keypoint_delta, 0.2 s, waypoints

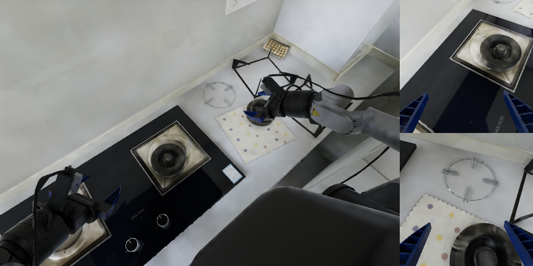R 212 655 511, -55 63 54, 61 -13 78, 97. L -273 575 166, 26 62 75, 95 0 -32, 97. Camera 741, 0 87 50, 100 0 0

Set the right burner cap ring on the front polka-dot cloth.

R479495486498502494501500503 L499500501506500495499501501
